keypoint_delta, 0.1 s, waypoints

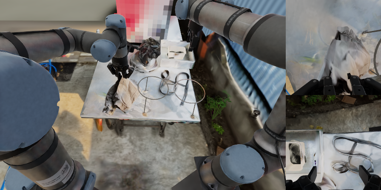R 286 525 770, 0 100 0, -7 0 -100, 88. L -94 594 565, 0 100 -1, 96 0 -29, 28. Camera 753, 2 79 61, 100 -3 0

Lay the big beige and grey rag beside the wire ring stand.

R500500500500500499500499499 L503500489474500510526500493
